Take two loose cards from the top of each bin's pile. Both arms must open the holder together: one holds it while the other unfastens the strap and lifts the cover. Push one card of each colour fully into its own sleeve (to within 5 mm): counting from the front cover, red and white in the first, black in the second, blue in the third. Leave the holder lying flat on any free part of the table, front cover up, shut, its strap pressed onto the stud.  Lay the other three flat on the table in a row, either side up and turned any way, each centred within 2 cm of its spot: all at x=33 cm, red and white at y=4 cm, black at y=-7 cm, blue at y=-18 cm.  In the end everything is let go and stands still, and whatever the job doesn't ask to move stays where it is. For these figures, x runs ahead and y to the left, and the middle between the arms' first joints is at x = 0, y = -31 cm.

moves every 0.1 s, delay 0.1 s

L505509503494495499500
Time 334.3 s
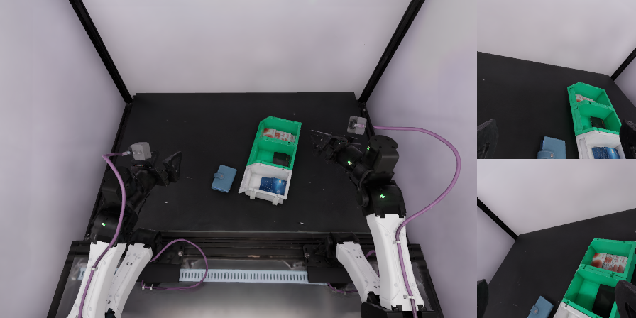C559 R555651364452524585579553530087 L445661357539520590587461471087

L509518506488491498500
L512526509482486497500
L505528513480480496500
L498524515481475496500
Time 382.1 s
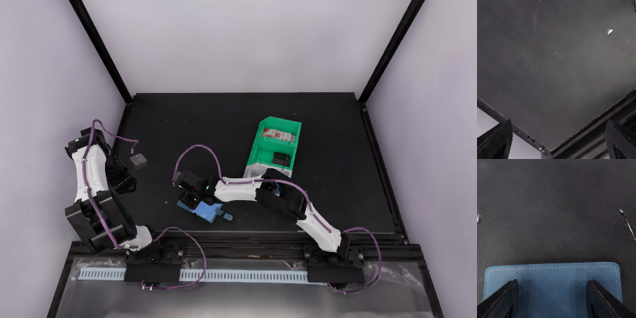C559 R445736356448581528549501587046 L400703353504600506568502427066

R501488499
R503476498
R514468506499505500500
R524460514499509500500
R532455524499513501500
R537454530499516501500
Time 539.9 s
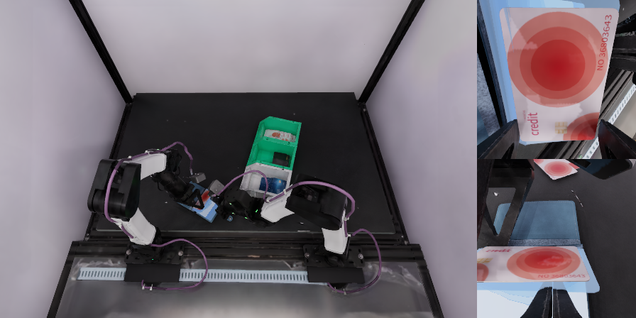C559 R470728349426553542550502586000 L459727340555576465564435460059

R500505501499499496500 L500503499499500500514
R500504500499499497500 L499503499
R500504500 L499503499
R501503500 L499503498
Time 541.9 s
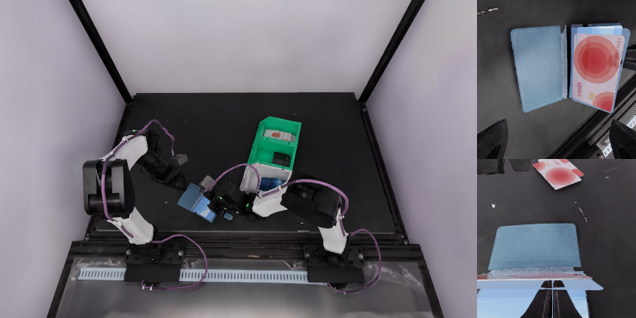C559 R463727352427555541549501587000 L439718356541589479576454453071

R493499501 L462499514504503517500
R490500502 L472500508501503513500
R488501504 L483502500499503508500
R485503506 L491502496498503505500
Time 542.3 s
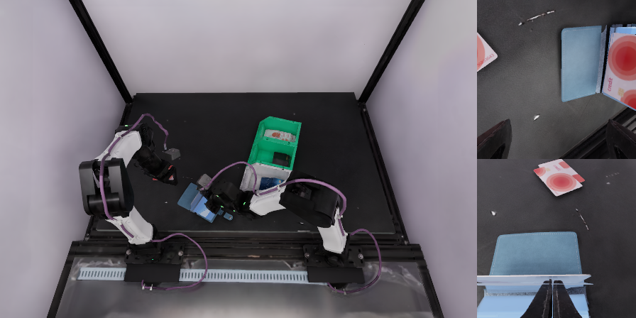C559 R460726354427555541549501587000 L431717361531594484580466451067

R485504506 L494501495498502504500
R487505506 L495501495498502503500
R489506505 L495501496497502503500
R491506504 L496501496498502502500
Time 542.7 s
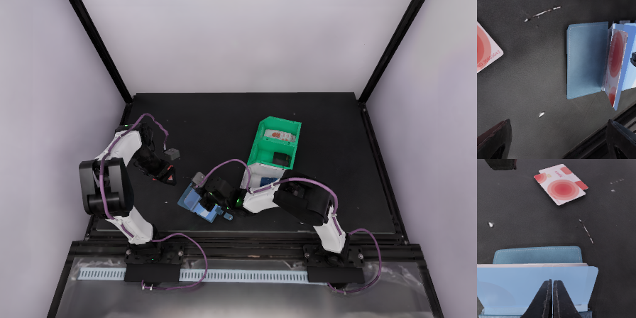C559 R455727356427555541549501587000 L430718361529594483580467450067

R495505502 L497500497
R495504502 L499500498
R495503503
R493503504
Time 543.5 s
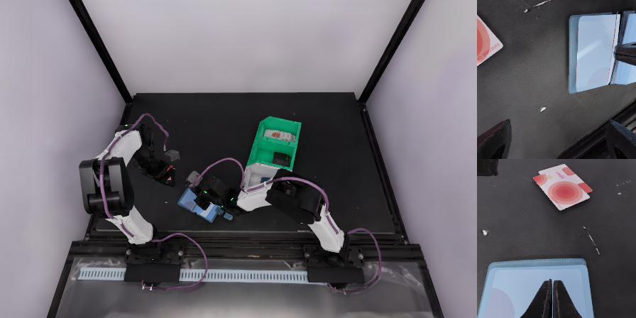C559 R452729358427556540549501587000 L429718360527594481580467449067

hold
hold
R504493497 L498503506503506499500
R509484495 L496506511507513498500
R520477489 L494509515510518497500
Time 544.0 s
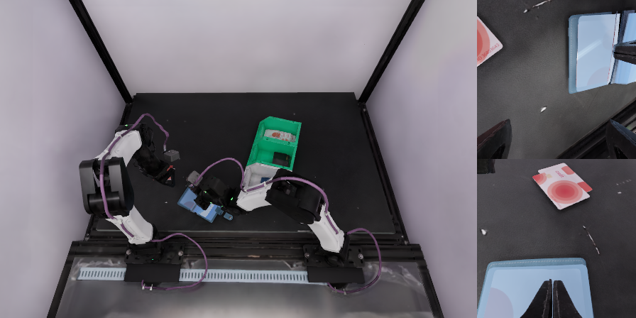C559 R452730358428556540549501587000 L429718360527594481578467446067

R531468484 L494511518512519497500
R534464482 L494510518512518498500
R536462485501500501514 L495509518512518498500
R538469487500500499507 L495509518511518498500
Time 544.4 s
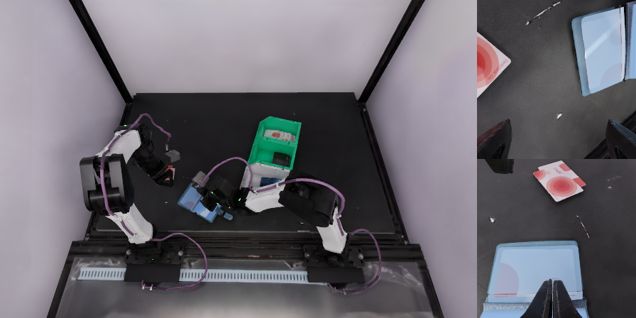C559 R460721354428556540549501587001 L428720363527595484566470432067

R544477487498501497506 L495510518511517498500
R548483494495500492509 L494510519512517498500
R551488501493500489514 L494509519512517498500
R553493506491500485509 L494509519512517498500
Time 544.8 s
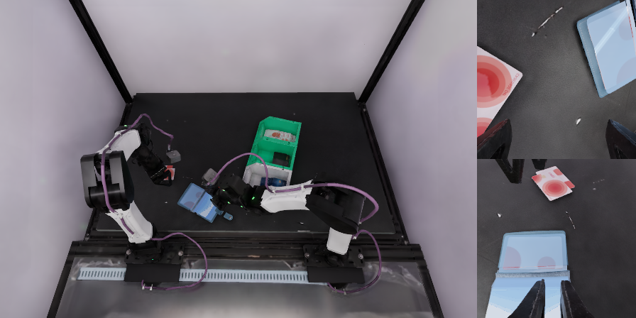C559 R471714353430560540550501586018 L426723366527595487554474420067

R541500501493499487500 L496507515509513498500
R540502497492498486516 L497507516510513498500
R540498498491497486516 L497506517510514498500
R545491501490497486510 L497507519511516497500
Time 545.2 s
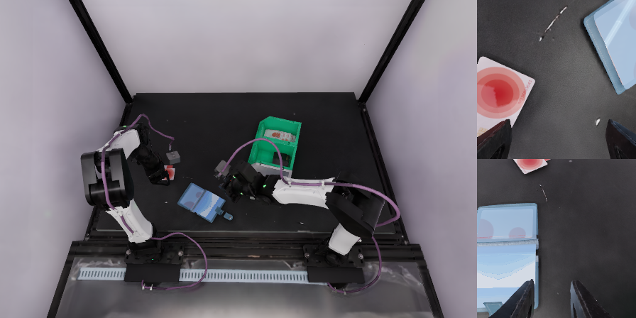C559 R484716355440572535551501586034 L425725369527596490543479412067

R534486503494498491500 L498506516509512498500
R535486501494498490515 L498507516510512497500
R537491498492497488515 L498506516510513497500
R544490499490497486510 L498508517511515496500
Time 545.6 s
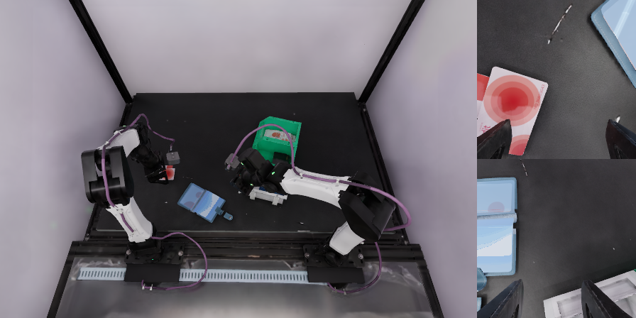C559 R494713359448580530552502586048 L424726372527596493531484406067

R536489500493498490500 L499506514509512497500
R535490497493498490515 L500505515509511496500
R530492493493496490515 L501504515509510496500
R529491493493496490510 L501504515509510496500
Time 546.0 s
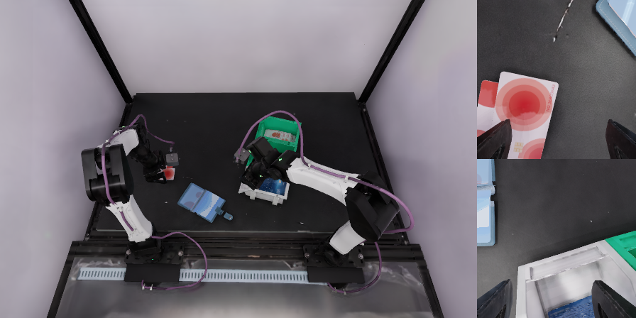C559 R505711362458587524553502585063 L423728374528596495520489403067

R527491496494497492500 L501504514508509496500
R525494496495498493500 L501503513507508497500
R521497493495498494500 L501502512507507497500
R516497492495498495500 L502502511506505497500
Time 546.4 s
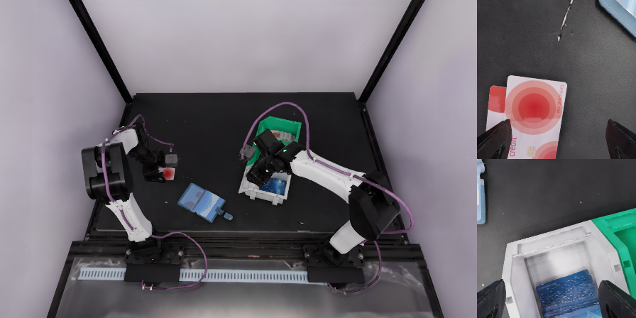C559 R512708364464591521552501585064 L422730375529596496512492401067

R510497493496498497500 L502503512506506497500
R505497493497498498500 L501504513507508496500
R503498493 L500505514508510496500
R502499493 L500505515509511496500
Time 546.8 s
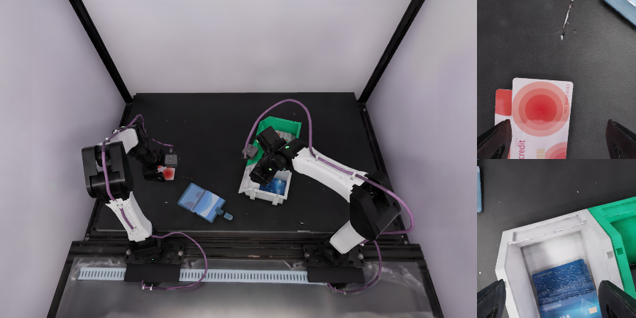C559 R514708364466592519551501586064 L421731377530595497505495400067

R502499494 L501504514508509496500
R501499495 L502502512507506497500
R500499496 L503501510505504497500
R500498498 L503500508504502497500
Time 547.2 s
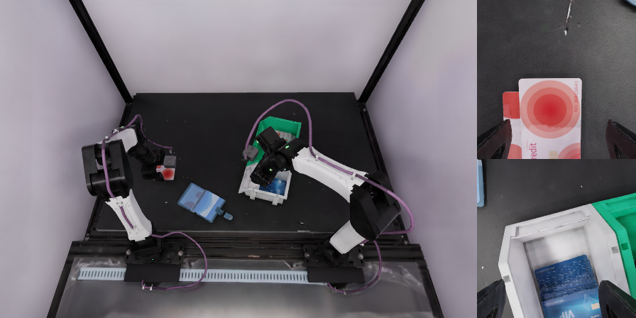C559 R514708362467593517551503586064 L421732378531595499498499400067

R500498499 L503500507503501497500
R500497500 L503500507503500497500
R500497500 L502500506502500498500
R500498500 L502500504
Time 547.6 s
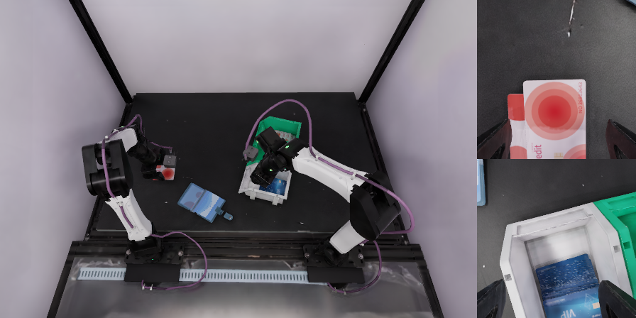C559 R514708362467593516551503586064 L421732379533595500497501400067

R500497501 L501500503
R500498500
hold
hold
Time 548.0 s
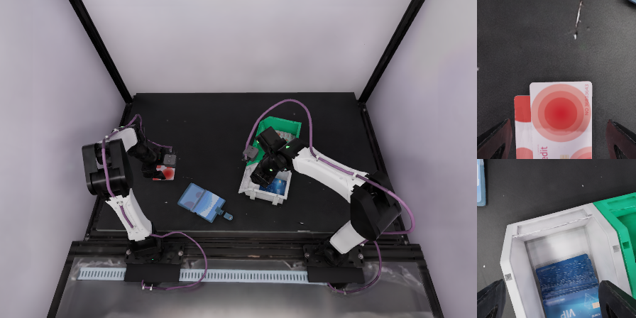C559 R514708362466593517551503586064 L422732380533594501497502400067

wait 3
L499504499500499500500
L499508498
L499511498500498500500
L499511496
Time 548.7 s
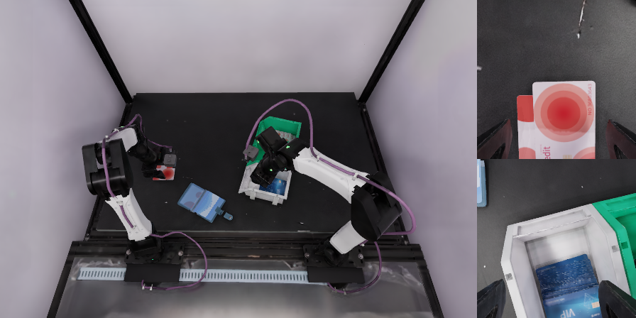C559 R514707362466593517551503586064 L421732381533594503497504400067

L499513493498498500500
L500514492498497500500
L500513492497497499500
L500512492497498499500
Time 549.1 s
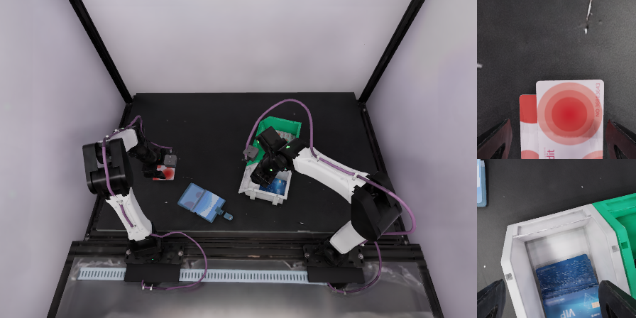C559 R514707362466593517551503586064 L421734381533594503497505400067

L500511493497498499500
L501509492498498500500
L501507492
L501506492498498500500
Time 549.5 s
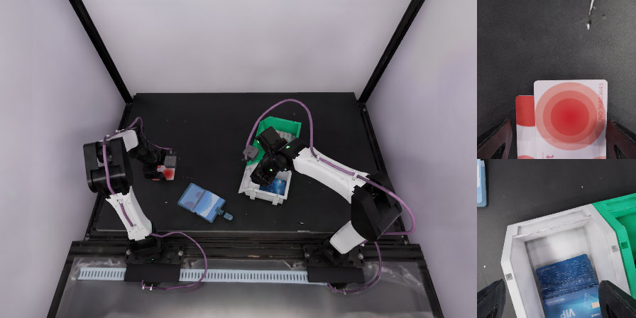C559 R514707362466593517551503586064 L421736382533594503498504400067

L501505492498498500500
L501504492498498500500
L501504492497498499500
L501503493497498499500
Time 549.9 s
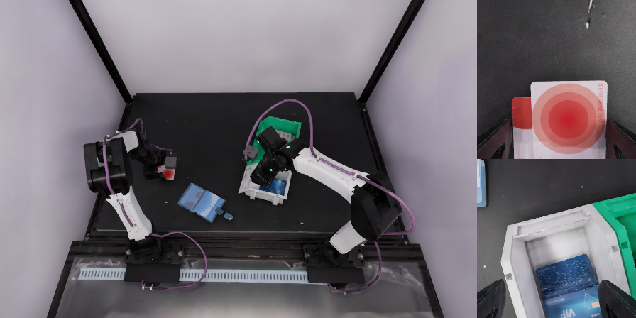C559 R514707362466593517551503586064 L421737380533594503498504400067

L500500497
L500500497
L501500497
L501500497
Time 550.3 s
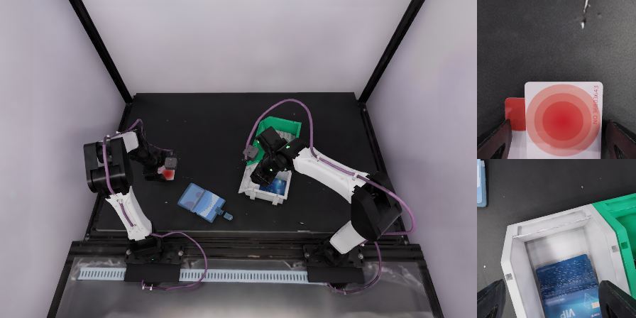C559 R514707362466592517551503586064 L421737380533594502499503400067

L501500498
hold
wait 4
L500500499500500500481
L500500499500500500481
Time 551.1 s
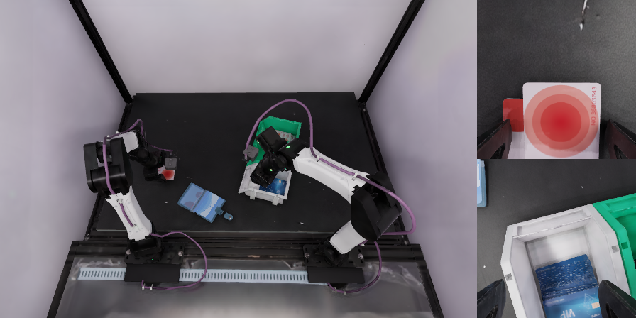C559 R514707362466592517551503586064 L421737380534594502500502400060

L500500499500500501488
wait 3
L499500499500500501506
hold
hold
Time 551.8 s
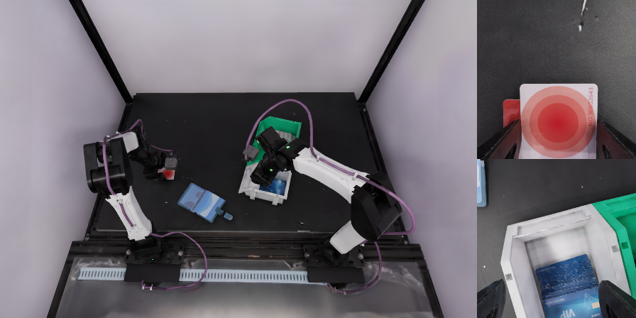C559 R514707362466592517551503586064 L421737380534594502500502400053

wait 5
L499492501
L499483500
L514481502500504501500
L529479506501508500500
L528482510503508500500
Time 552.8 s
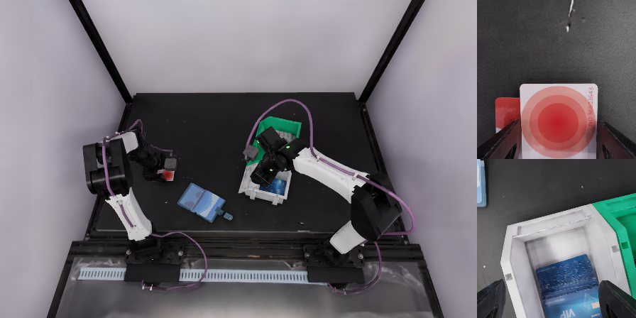C559 R514707362466592517551503586064 L423736377533594498499499400053

L536485514504510499500
L537487515504509499500
L543488517505511499500
L535489517505508499500
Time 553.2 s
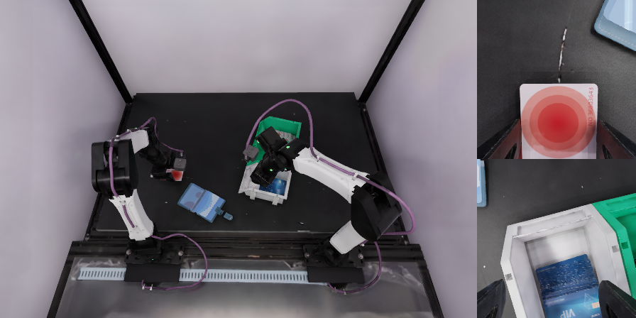C559 R514707362466592517551503586064 L434734378532595495487499401053

L536491516504509498500
L537493516503508498500
L545494517503510498500
L538497514502509498500
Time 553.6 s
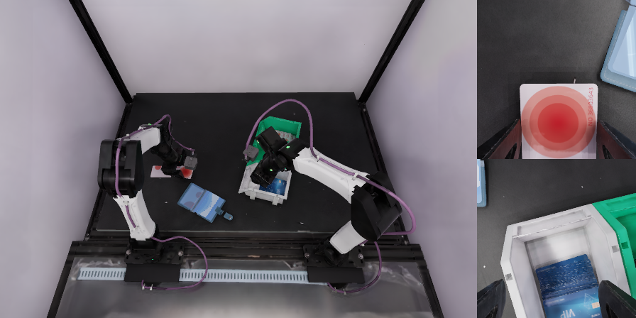C559 R514707362466592517551503586064 L445732380531595494478501402053

L539500511501509498500
L539500511500509498500
L546498514501510498500
L539498512501509498500
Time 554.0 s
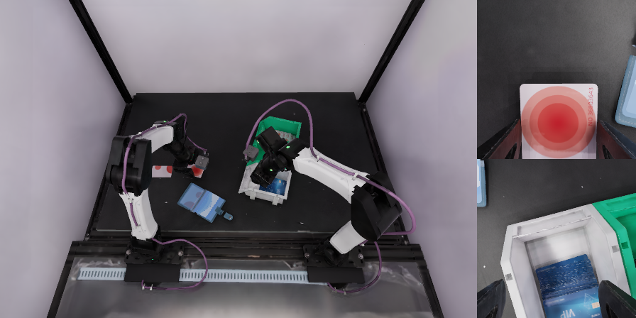C559 R514707362466592517551503586064 L456732381531595491469501405053

L540499510501509498500
L540499509500509498500
L547499512500511498500
L540499509501509498500
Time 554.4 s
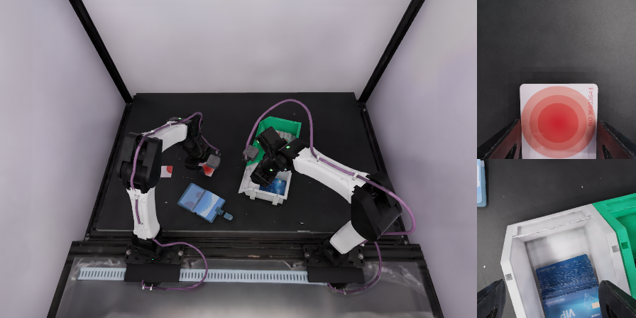C559 R514707362466592517551503586064 L467732383530595488460502409053

L537500507500509498500
L531500506500507498500
L532500510500507498500
L531501508500507498500
